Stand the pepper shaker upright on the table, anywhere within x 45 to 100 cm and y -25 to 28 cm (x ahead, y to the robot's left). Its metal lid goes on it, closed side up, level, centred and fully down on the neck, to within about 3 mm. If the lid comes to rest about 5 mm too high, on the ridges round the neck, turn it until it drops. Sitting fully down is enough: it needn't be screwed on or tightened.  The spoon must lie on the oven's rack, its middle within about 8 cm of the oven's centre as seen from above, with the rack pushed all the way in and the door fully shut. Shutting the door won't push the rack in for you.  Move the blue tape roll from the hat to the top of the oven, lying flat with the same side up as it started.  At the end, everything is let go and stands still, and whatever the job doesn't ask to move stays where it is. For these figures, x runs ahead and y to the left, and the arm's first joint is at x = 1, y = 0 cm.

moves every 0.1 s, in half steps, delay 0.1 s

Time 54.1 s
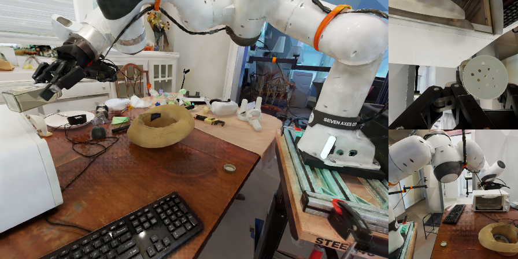C524 R412533356473560425593497464041e543468429

R571490538526500496490e550406516
R572500545532502494490e549400503
R576508547536502494490
R578512546538502493490
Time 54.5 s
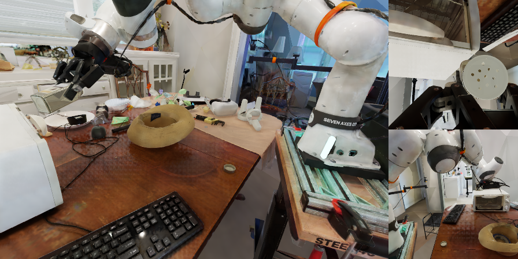C524 R422534362477569431593496465041e549458433

R581522547544502491490
R580532549548500489490
R566528542542500493490
R565530540544500491490
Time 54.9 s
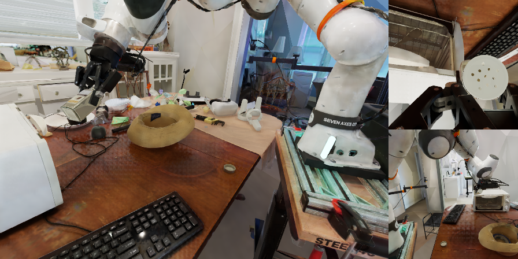C524 R433539368482581444593496464041e554448431

R565534540547500492490
R555526532541500494490
R558526532542498493490
R560528536544498491490
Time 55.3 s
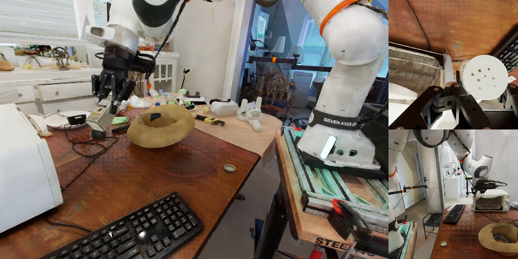C524 R442547373488590459593496463041e556440426

R553524533541498494490
R559526534541498491490
R564528535543498490490
R557522531540498492490
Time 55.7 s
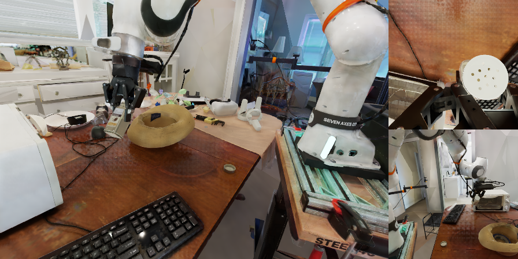C524 R451554379494597476593497463041e557436420

R559524531541496491490
R563526534543496490490
R554520530537496491490
R556522529539496490490
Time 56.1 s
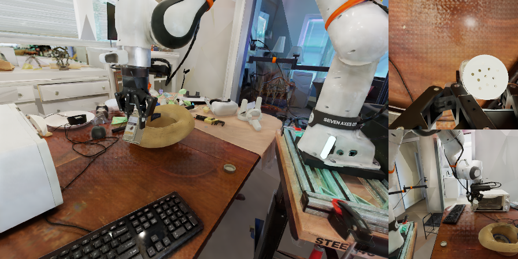C524 R459560383500600492593497462041e557433415

R560526533541496491490
R552522527537496491490
R555524527539496490490
R558526530540496489490
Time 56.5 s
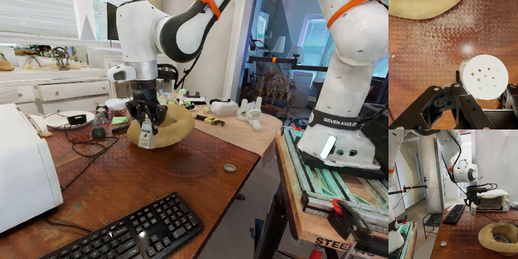C524 R469567389508599512592497462041e556432410

R549522526535496492490
R551528525537494491490
R555534527539494490490
R547532523535494492490
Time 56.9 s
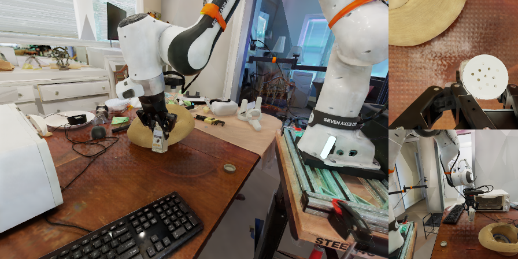C524 R478572395515594529592498462041e554432405

R536548513527494495490
R525556506520494495490
R518558506516496495490
R510552501512496497490
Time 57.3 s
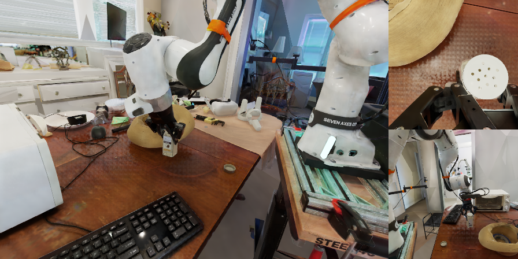C524 R485579399518589542592499462041e551435402

R498546497509496499490
R489538493507494500490
R482532490506494501490
R478528488504494502490
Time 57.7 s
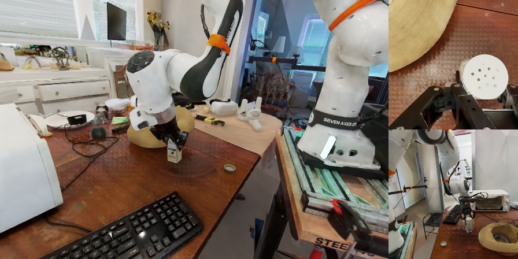C524 R488586400520587545592498462041e548438402

R480526487
R480526487
R480526487
R480526487
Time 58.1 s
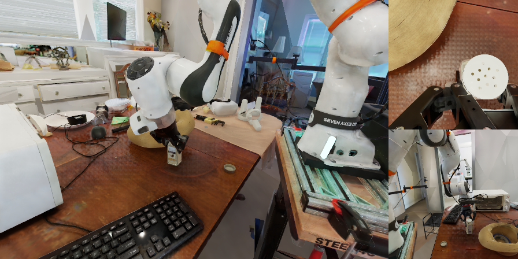C524 R488588401520586546592498462041e546440402

R479520485
R479516485e488514484
R478512483500496504490e489512483
R480510482499494503490
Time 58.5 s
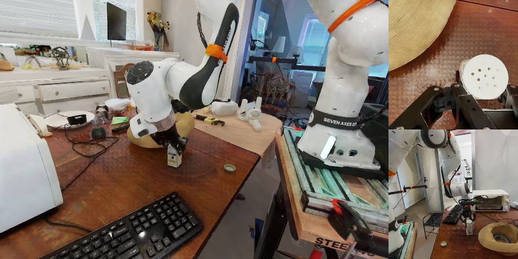C524 R488590401521586547592498462041e545442401

R480508479
R482508478
R485508483
R491506489
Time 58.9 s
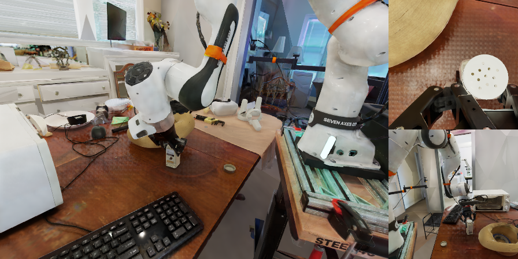C524 R487591400519586547593499463041e545442400

R495506496
R497506499
R500506500
R500506500
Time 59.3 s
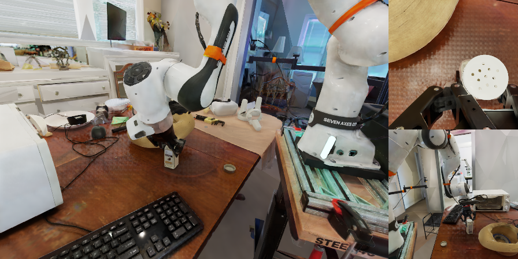C524 R486591399519586547593500464041e544443399

R501506502
R501506502
R501506502
R501506502
R501506502
R502506499
R502506499
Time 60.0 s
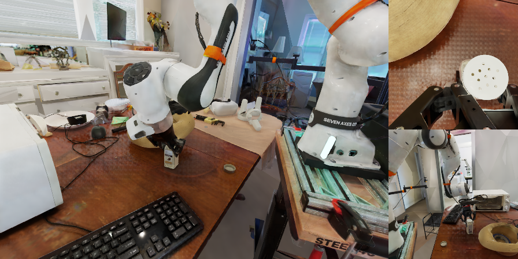C524 R486591399518586547593500464041e544443399

R502506499500502500537
R502506499500502500537
R502506499500502500537
R501500502500500500529
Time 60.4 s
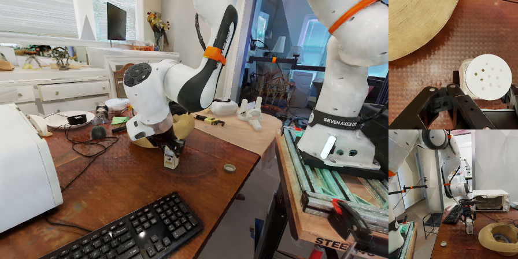C524 R486592399519586547593499464052e544443400

R498490501501500502521
R497484502502500503512
R497484502
R501484502
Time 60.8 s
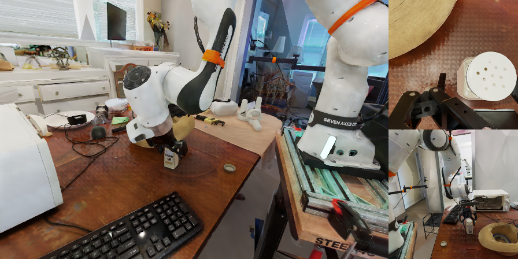C524 R486593399519587546593499464078e543445400

R503486501
R504488500
R507490500
R511494498
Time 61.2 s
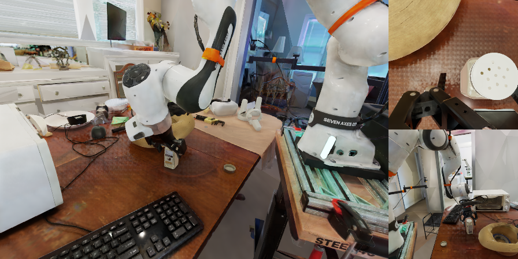C524 R485592399518587547593500464078e543444400

R511496498
R509498499
R504500500
hold
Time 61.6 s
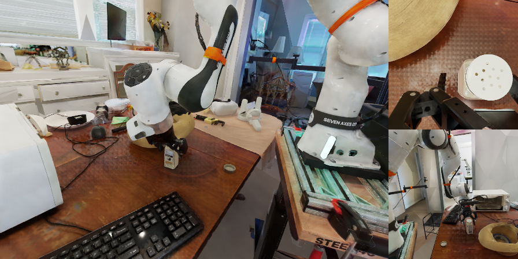C524 R486591399518586547593500464078e544443399

hold
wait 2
R493476481
R486450462
R478416438
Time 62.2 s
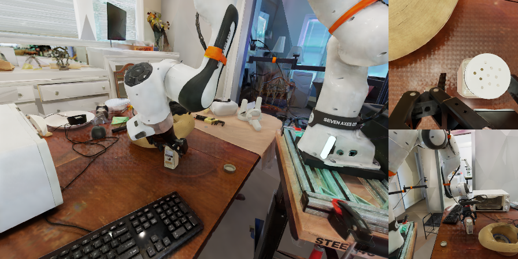C524 R485590398517587547593500464078e545442399

R476392423
R486380420493502497500
R497378422487500498500
R532404452476496499500
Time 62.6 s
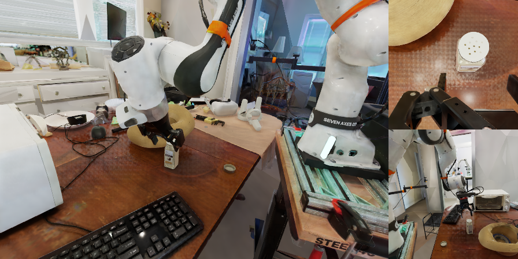C524 R482578388516587547593502464078e548437396

R567430482465492500500
R571460505467492499500
R584470518462492503500
R590472517457490503500
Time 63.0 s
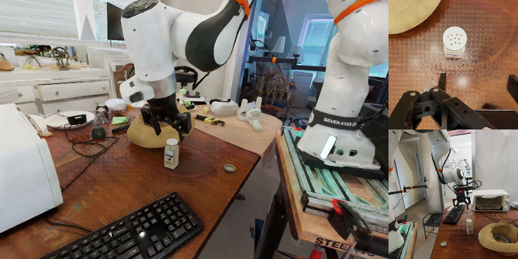C524 R487565381513593535594499466078e560425397

R574476509464492503500
R574476513464490506500
R576480512459490509500
R579490517452488511500
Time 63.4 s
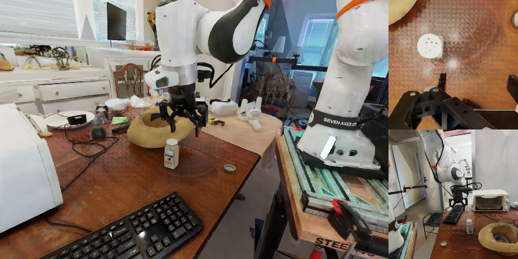C524 R499563383511598516595494469078e572417399

R577496530452488513500
R570508541452488518500
R561518545453488520500
R555528546453488520500
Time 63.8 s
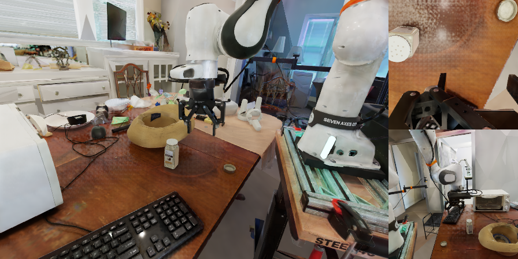C524 R512564386508599490596490474078e583412398

R549534545453486520500
R542536542451486519495
R538540538449488520495
R534542528445488518495
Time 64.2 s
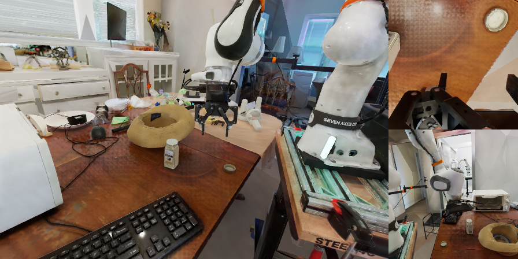C524 R523569394503595469598491481074e586412403

R531544523441490518500e485552650
R528544523439490519500e492566665
R519542523437492520500
R497532518451496519500
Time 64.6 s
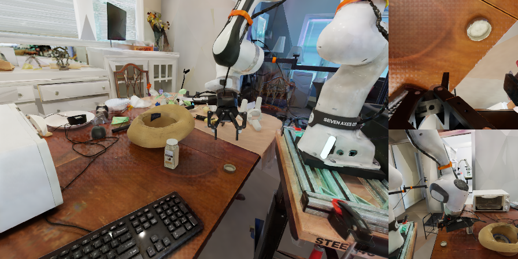C524 R535575399502585447599491489071e585416418

R494532520457496517500
R493528519461496517500
R494526518465494515500e524576615
R494524520469496514500e531574608
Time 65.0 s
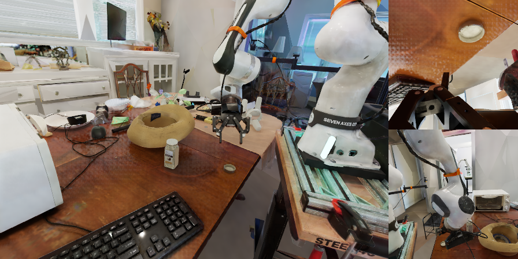C524 R539579401500573432599493492071e587423433

R486518518475498513500
R482516516478500514500
R483514515480498513500
R486514516481496512500e529556566
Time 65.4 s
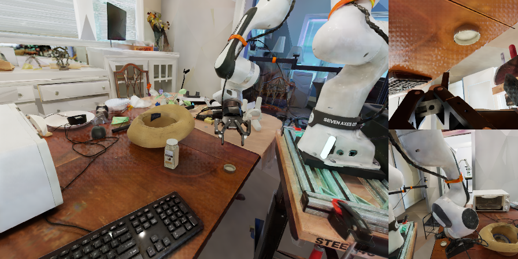C524 R541581403499567425600494494071e591430443

R490514518481496512500e537560567
R490514518480500513500
R487514517479502511500
R480510513483502511500
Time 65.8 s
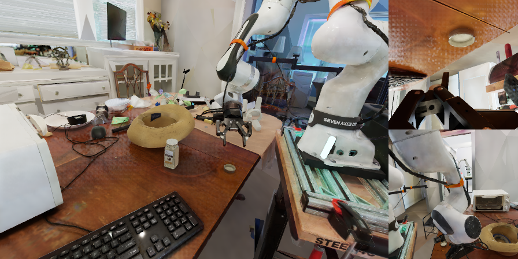C524 R544583404500562422600496497071e594434448

R477508512486502508500e520542540
R477506509491500508500e513534529
R479504508493500507500
R479502508493502507500
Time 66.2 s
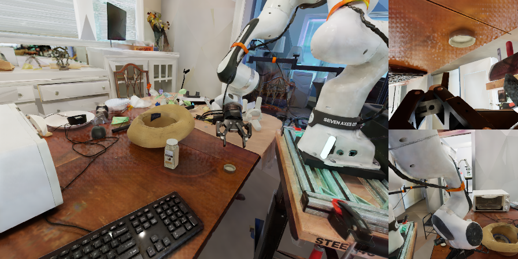C524 R544583405499560420600497497071e596437452

R477502509494502506500
R479502508494502506500
R487502506496502505500
R492502503
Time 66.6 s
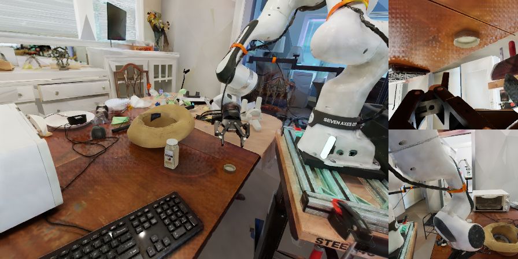C524 R542584406498558419600499496071e597439453

hold
hold
hold
hold
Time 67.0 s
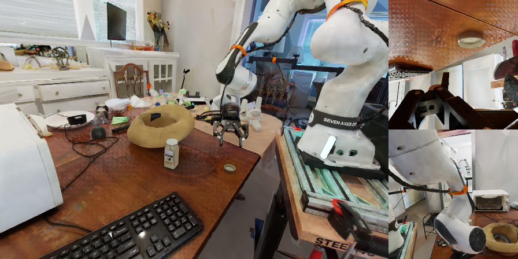C524 R541584406496557418600500495071e598441455

R504498500
R504498500
R504498500
R504498500
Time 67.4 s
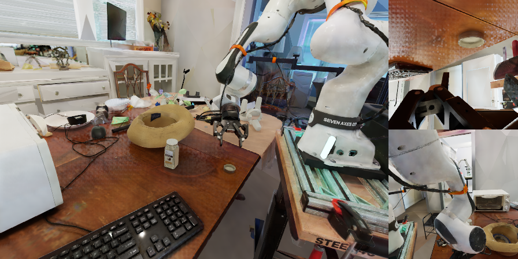C524 R541584406496557418600500496071e598441455

R504498500
R504498500
R503518486502500499495
R504538472502500499495
R502556461502500499495
R500568455e491572543
R497568457e495578545
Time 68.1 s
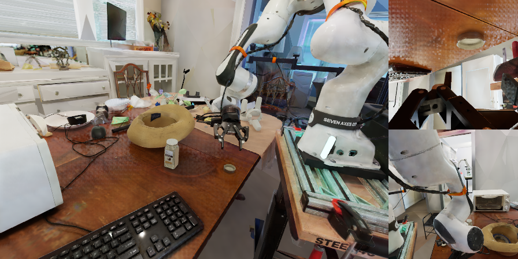C524 R541586403497557418600500497065e597443456

R496564463
R494556471498506497500
R495550480500506496500
R493544485500504496500
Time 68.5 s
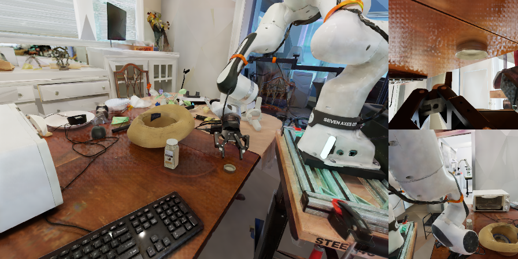C524 R542593398497557418600502498065e596450460

R491538494501504494500e502546522
R490536495502504496500e502546522
R490538495502504496500
R490536492501506497500
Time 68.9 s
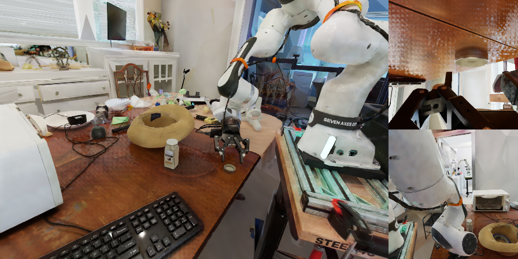C524 R542596396498557418600502499065e596453462

R490538492500506496500
R491534494501506494500
R491530496501506494500
R492526498501506494500e501530513
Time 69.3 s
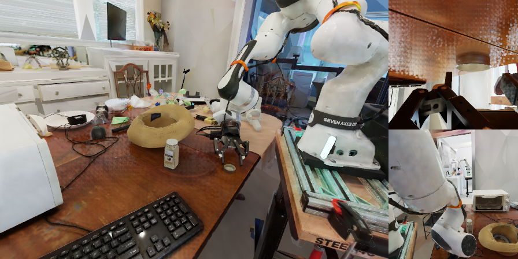C524 R542597395497556417600502498065e596456463

R493524500501504494500e500528512
R493522500502504496500
R491520501502506496500
R493518500501506497500
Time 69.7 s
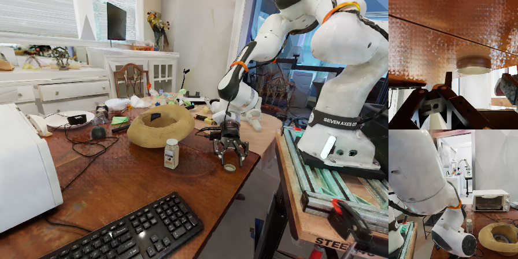C524 R542599395498557418600501498065e596457464

R496512498
R497508499
hold
hold
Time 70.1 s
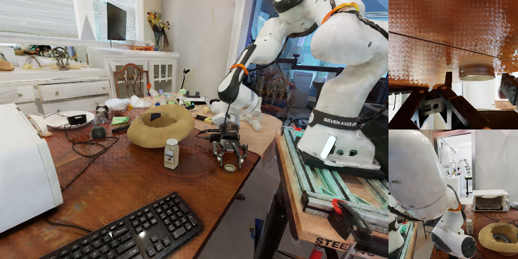C524 R541601395497557418600500496065e597460465

R501496502
R501496502
R503496501
R503496501
R503496501
R503496501
R503496501
R502496499
R502496499500498500460
R502496499500498500460
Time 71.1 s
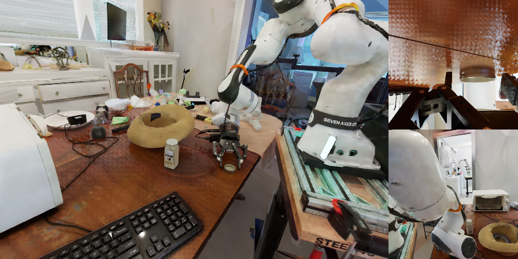C524 R541601395496557418600500495063e597460465

R502496499500498500460
R502496499500498500460
R502496499500498500460
R502496499500498500460
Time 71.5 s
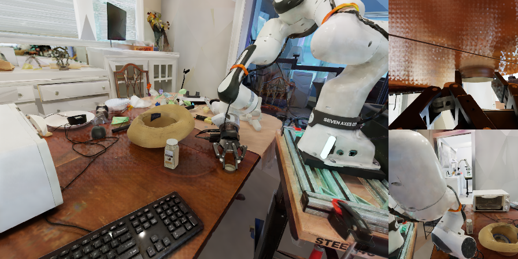C524 R541601395496557418600500496044e597460465

R502496499500498500460
R503496498
hold
hold
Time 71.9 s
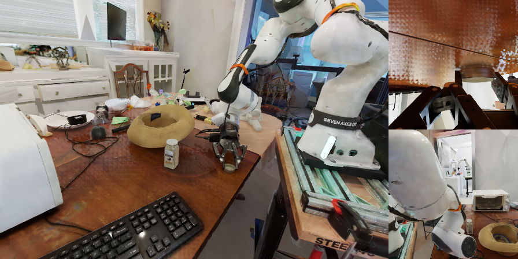C524 R541601395497557418600500496044e597460465

hold
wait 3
R498480501
R497460502
R471442506
